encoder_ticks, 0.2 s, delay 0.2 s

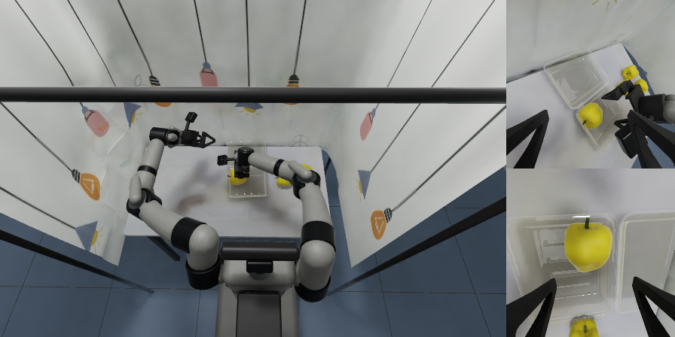R joints -70 -1 -79 -63 18 47 -45, 505 93 120, 13 13 -98, 99 5 13, 86. L joints -55 49 -38 -71 66 50 -46, 572 238 256, 37 -71 -60, -49 -70 52, 88. Camera -157 3 1252, 51 2 -86, 3 -100 -1
1253,2034,1152,1327,2258,2579,1532,86,1418,2606,1611,1243,2799,2618,1523,88

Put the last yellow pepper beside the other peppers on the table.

1266,1987,1160,1372,2243,2584,1516,87,1418,2606,1611,1243,2799,2618,1523,90
